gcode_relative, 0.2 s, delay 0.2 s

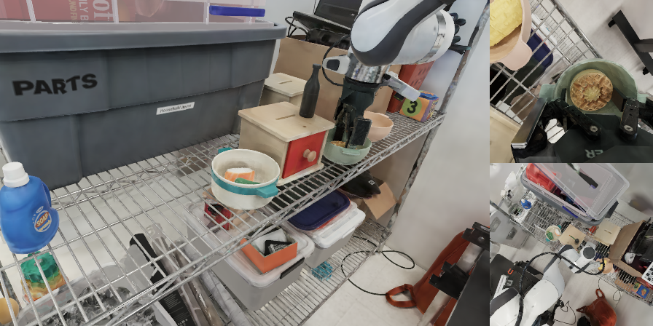R 675 -248 26, 1 1 -100, -77 64 0, 78. Camera 357 382 353, 61 -60 -51, -65 -75 10

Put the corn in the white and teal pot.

G91 G1 X0.0 Y-0.2 Z0.2 A0.0 B0.0 C0.0 S78.7
